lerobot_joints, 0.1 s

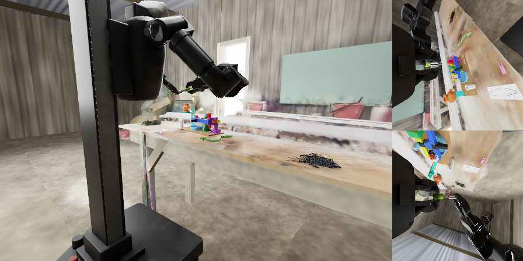R joints -27 -39 25 -105 44 -55 24, 399 25 290, 15 96 -23, -20 26 94, 19. L joints 75 101 70 -153 -70 -23 -39, 348 72 266, 55 -52 -65, 62 78 -9, 18. Camera -577 -840 258, 76 62 -18, 63 -77 0
{"right_j1.pos": -26.8, "right_j2.pos": -39.1, "right_j3.pos": 25.0, "right_j4.pos": -105.4, "right_j5.pos": 44.4, "right_j6.pos": -55.4, "right_j7.pos": 23.5, "right_grip.pos": 20, "left_j1.pos": 75.5, "left_j2.pos": 101.4, "left_j3.pos": 69.6, "left_j4.pos": -152.6, "left_j5.pos": -70.0, "left_j6.pos": -22.9, "left_j7.pos": -39.4, "left_grip.pos": 20}

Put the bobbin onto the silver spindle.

{"right_j1.pos": -26.8, "right_j2.pos": -39.1, "right_j3.pos": 25.0, "right_j4.pos": -105.4, "right_j5.pos": 44.4, "right_j6.pos": -55.4, "right_j7.pos": 23.5, "right_grip.pos": 5, "left_j1.pos": 75.3, "left_j2.pos": 102.5, "left_j3.pos": 69.9, "left_j4.pos": -152.0, "left_j5.pos": -69.1, "left_j6.pos": -22.6, "left_j7.pos": -39.9, "left_grip.pos": 4}
